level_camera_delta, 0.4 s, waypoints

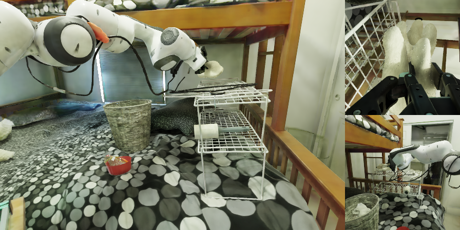R 171 40 986, 53 33 78, 16 -94 29, 29. Camera 503, 0 29 96, 100 2 0

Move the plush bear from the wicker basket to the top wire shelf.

R513516507503502501472
